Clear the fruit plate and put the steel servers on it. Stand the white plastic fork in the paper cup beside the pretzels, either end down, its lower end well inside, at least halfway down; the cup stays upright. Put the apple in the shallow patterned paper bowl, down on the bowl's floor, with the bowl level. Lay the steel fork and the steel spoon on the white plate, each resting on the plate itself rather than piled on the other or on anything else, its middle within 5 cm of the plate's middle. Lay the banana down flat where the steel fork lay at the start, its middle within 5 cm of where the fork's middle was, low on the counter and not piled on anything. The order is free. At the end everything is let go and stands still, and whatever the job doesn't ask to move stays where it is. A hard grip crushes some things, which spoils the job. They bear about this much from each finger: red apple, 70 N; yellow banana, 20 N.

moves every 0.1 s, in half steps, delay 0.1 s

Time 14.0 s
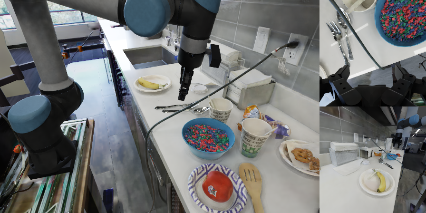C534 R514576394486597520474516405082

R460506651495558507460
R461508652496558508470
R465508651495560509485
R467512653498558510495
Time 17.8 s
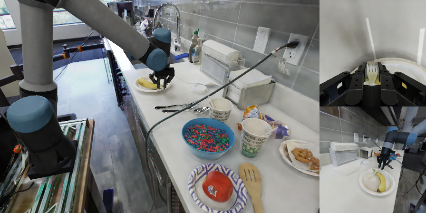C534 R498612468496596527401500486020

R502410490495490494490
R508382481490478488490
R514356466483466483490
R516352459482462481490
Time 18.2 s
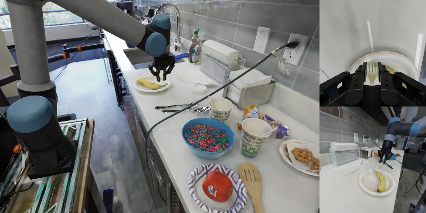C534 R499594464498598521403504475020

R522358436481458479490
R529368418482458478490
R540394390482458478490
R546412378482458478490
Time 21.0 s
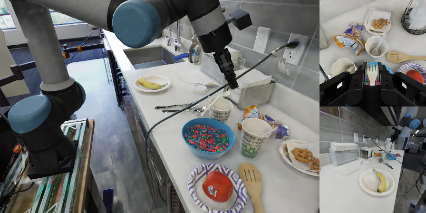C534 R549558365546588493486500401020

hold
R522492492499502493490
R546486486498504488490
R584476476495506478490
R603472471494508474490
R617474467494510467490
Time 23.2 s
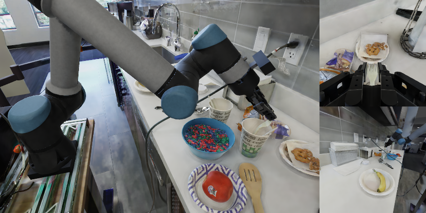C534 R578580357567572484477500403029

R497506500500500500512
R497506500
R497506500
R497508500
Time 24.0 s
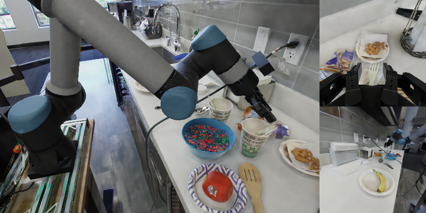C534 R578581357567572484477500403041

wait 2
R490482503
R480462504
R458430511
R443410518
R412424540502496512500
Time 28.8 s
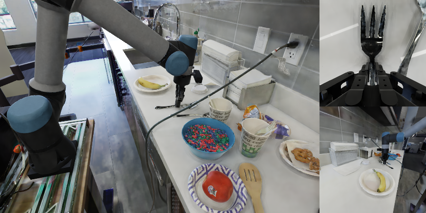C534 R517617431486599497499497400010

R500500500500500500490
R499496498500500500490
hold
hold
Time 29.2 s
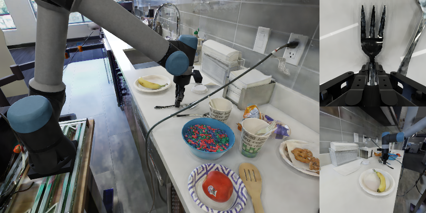C534 R516618431486599497499496400010

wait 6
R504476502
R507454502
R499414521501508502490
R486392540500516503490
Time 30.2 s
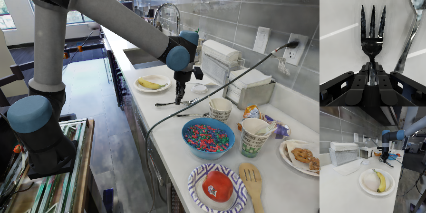C534 R517610431486599497498496400010

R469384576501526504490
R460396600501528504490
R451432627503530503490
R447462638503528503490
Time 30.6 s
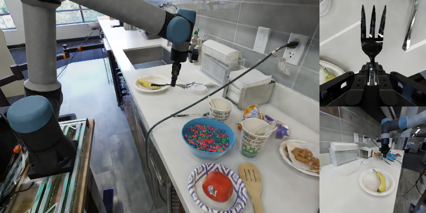C534 R510592447482598500481496402010

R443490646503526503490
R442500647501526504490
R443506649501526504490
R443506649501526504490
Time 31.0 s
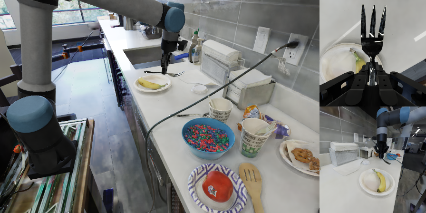C534 R500590473481598504465497407010

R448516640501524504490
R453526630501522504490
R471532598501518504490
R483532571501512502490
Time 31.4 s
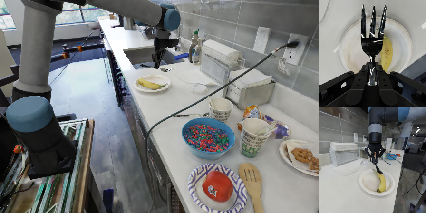C534 R491594496479597508452496413010

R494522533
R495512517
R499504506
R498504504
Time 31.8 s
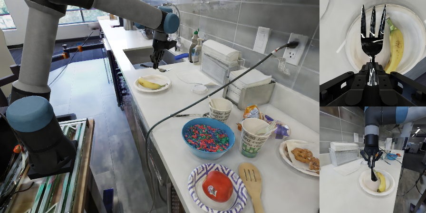C534 R490596500479597508450497414010

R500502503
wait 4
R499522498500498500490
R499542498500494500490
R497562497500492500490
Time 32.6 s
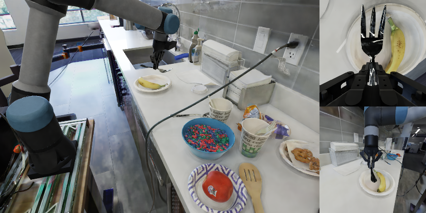C534 R490600500479597508451497413010

R497568497498490501490
R497560497
R497550497
R499538496
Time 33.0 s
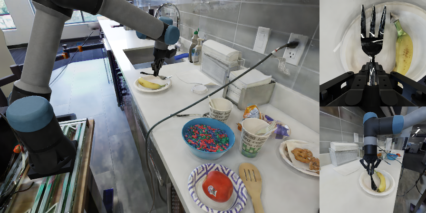C534 R490609500479597507454496411010

R497538497
R497526497
R499518496
R499506496500500500518
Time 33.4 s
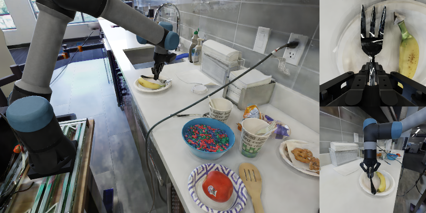C534 R490614500479597507455496411010

R499502496500500500518
R499502496500500500518
R499500496500500500508
hold
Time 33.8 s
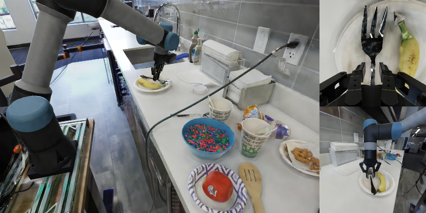C534 R490614500479597507455497411028

R499500496
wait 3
R506478498
R510458497
R495432481500506497540
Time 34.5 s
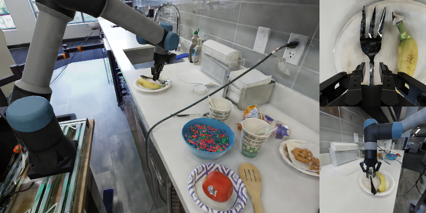C534 R491611500478597507455496411028

R478422466498510494540
R444448450498518488540
R424484444497520487529
R425508452498518488517
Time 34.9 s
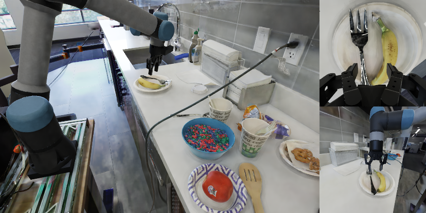C534 R481603490485599508445499416070

R447504466498512491505
R476502486499506496500
R488500494
hold
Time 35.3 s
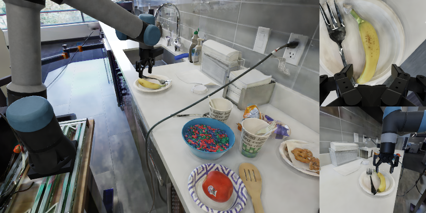C534 R476603487489599508442500419072

hold
R504520499500506500484
R510542497500512500484
R507558497500510500486
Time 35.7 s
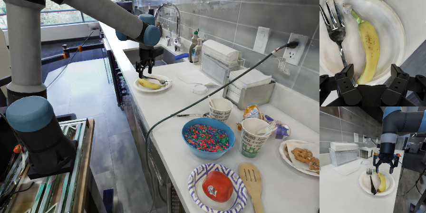C534 R477606487489599508439500421056

R502560499
R496556501
R494554502
R496534501
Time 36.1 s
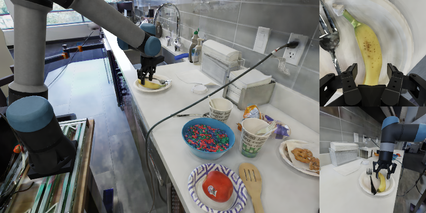C534 R477615487490599509438500422056

R497518500
R497506500
R497506500
R497506500
R500504500
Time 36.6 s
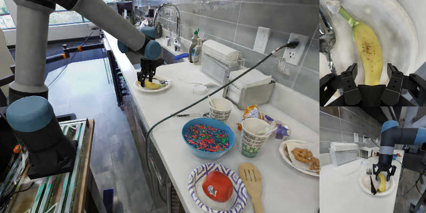C534 R477617487489599509438500422056

hold
hold
hold
hold
R500500500500500500474
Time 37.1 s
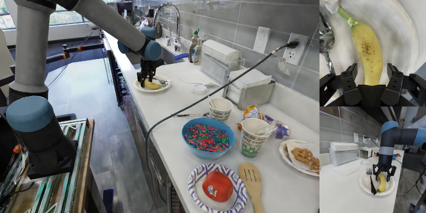C534 R476618487489599508438500422056

R500500500500500500474
R500498500500500500477
R500500500500500500492
hold
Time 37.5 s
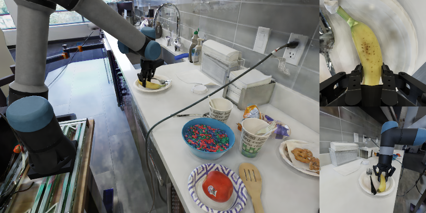C534 R476618487489599508438500422030

hold
R496476495
R492454491
R506424475500486500500
R525412464502470499500
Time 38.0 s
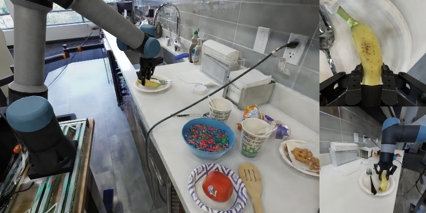C534 R476609484488599507442499419030

R555408428502448499500
R570416399502436499500
R583450371502430499500
R586478364502432499500
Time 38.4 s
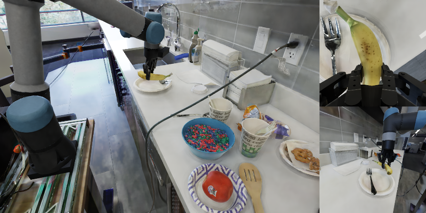C534 R488598466486599503477500403030

R586500356500434497500
R584502355499436498500
R577514363500438500500
R572524373500440500500
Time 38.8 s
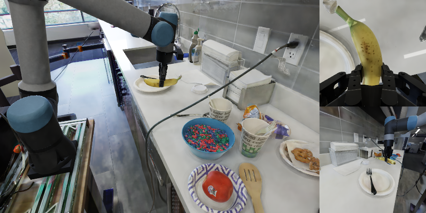C534 R501599444486599498513500401030

R553534406500454500500
R535536435499468498500
R513526472500486500500
R504512486500494500500
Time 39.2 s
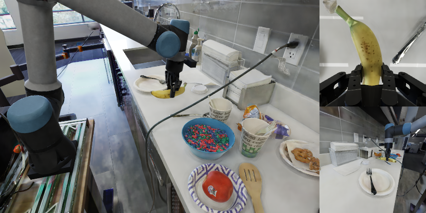C534 R509605431487599495536500407030

hold
hold
hold
R505522493
R511544491
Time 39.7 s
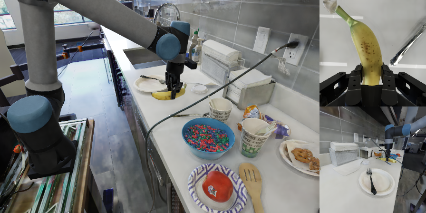C534 R509605431487599495536500407030

R511556491
R509552495
R505542496
R502538496
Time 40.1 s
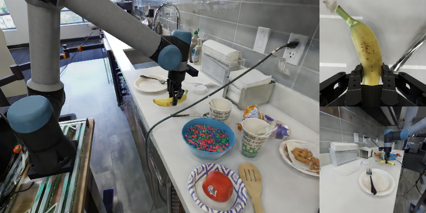C534 R511615430487599495536500407030

R500524497
R499514498
R499502498500500500528
R499498498500500500528
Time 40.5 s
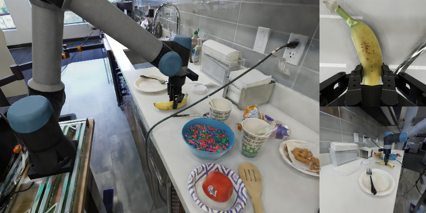C534 R511618429487599495536500407039

R499498498500500500525
R502498499500500500513
hold
hold
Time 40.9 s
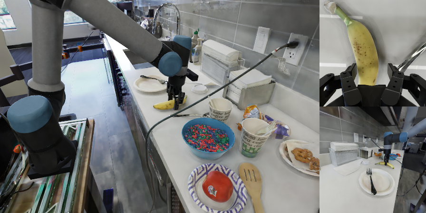C534 R511618429487599495536500407058

hold
hold
R503476500
R507452502
R520418499498498501464
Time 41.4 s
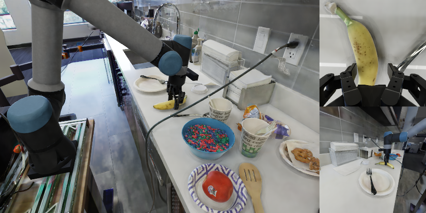C534 R511614429487599495536500407058

R535402495498494501464
R544420488489468509467
R543450483479444515482
R549478478471426521500
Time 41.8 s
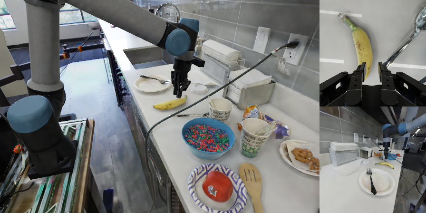C534 R518601427483598486552497414022

R554486474472426523500
R560492472472424523500
R560494472472424523500
R557494475474428521500
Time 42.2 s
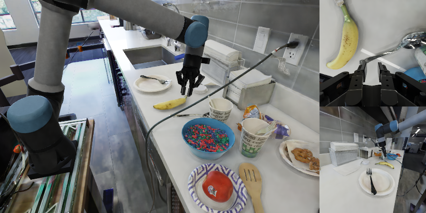C534 R529598421483589458589494454022

R552496476475434520500
R540496483481450515500
R530498489486464511500
R514500499494484505500
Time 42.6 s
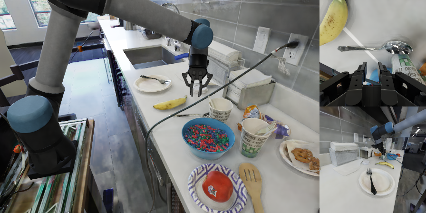C534 R536597418490583445598499481022

R506502501497494503500
R500504503
R500504503
R500504503
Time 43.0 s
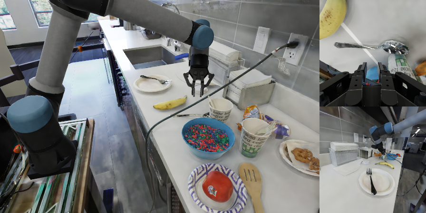C534 R537597418491582443599500483022

R500504503
hold
hold
hold
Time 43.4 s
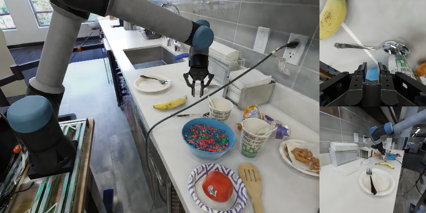C534 R536598418490582443599500483022

hold
R498518488
R497536477
R494558461
R491568454
R491566454
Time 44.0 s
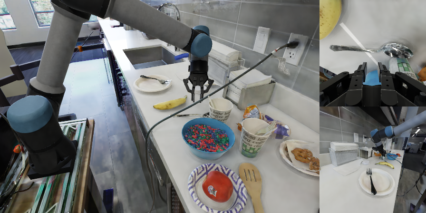C534 R536606413491582443599500484022

R492558458
R495542468
R494534474
R495524481
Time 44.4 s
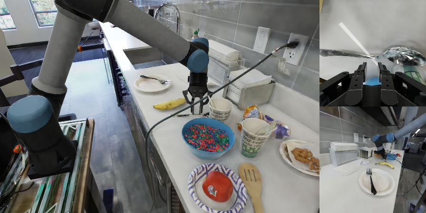C534 R535614407491582443599499484022

R495524481
R496516485
R496512488
R498504507
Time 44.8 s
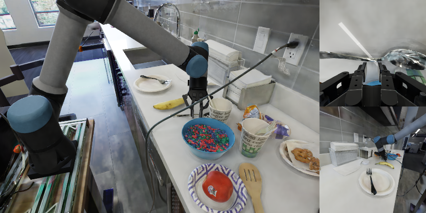C534 R535617405491582443599500484022

R501502520
R504500530501492502500
R505500532501486502500
R505500532500482500500
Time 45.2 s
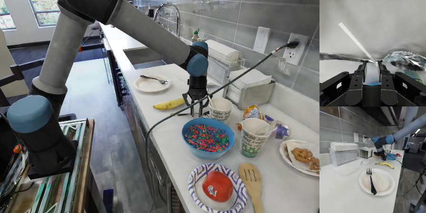C534 R535617410493582443599500488022

R506500533500484500500
R507502531500484500500
R505502529498484501500
R504502517498490501500
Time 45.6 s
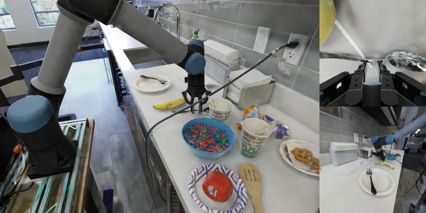C534 R537617415499582443600500498022

R501500507
hold
hold
R500484500
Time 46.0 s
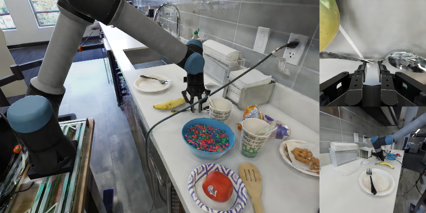C534 R537617417499582442600500500022

R500470500
R500448516502506496500
R499438534502510493500
R499448534509536482500
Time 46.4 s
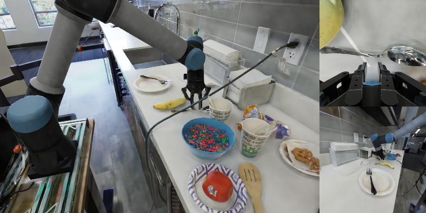C534 R537610419499582443600499497022

R498468520511556473500
R496480508515572465500
R498478507515574465500
R499476508515574465500
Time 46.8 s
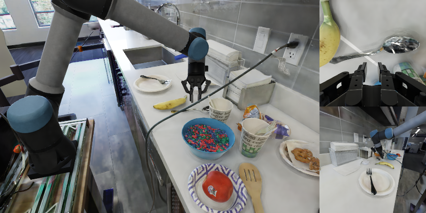C534 R536606422493588452586481453022

R499476506515576465500
R499478506515574465500
R500482503516576466500
R498486504516574466500
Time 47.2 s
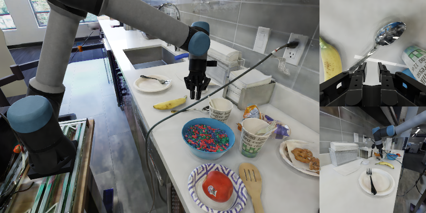C534 R536604424493593463555473421022

R498488501515576465500
R497492500514570466500
R499494498513566469500
R495512494509542482500
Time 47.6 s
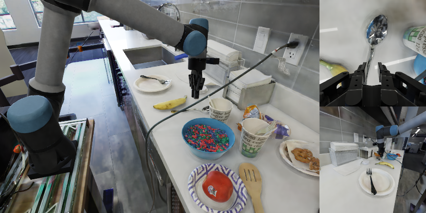C534 R536603424498596474509474404022

R497530490504520492500
R497526490
R498512494
R497500497
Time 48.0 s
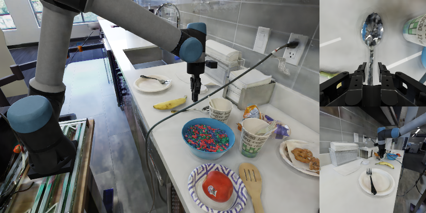C534 R535606424500597475500475403022

R497500497
R497500497
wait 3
R502514499500504500500
R504528499500508500500
R505540496500508500500
R502542493
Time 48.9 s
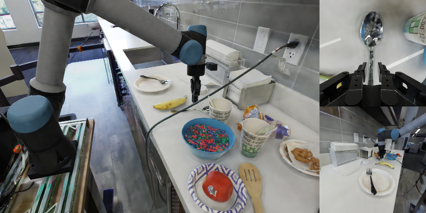C534 R536611423499597475496475403022

R501540492
R499536493
R499530493
R498526494
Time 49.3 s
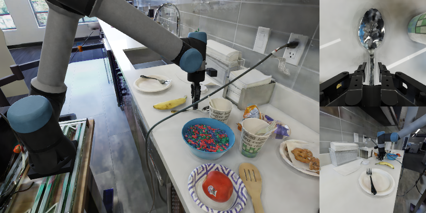C534 R536615422499597476496475403022

R499518496
R499512498
R500506500
R500506500
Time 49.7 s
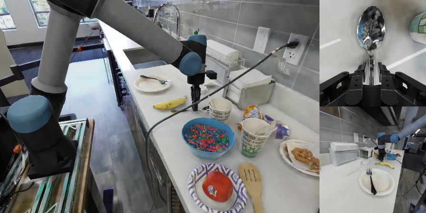C534 R536617421499597475496475403022

hold
hold
R501500502500500500478
R501500502500500500478
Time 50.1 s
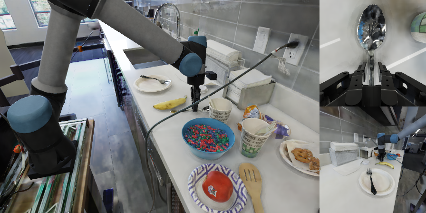C534 R536618421499597475496475403014

R501498502500500500481
R500500500500500500491
R500500500500500500491
R500500500502500499491
R500478503500492500491
